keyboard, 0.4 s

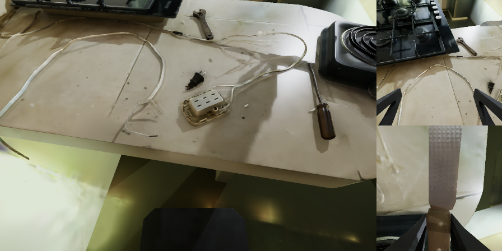R 338 183 524, -6 96 26, 28 -23 93, 30. L -239 38 321, 32 57 76, 92 0 -38, 99. Base. Camera 304, -1 86 51, 100 1 0

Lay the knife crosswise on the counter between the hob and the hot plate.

R> x30 B 20 0 0.6
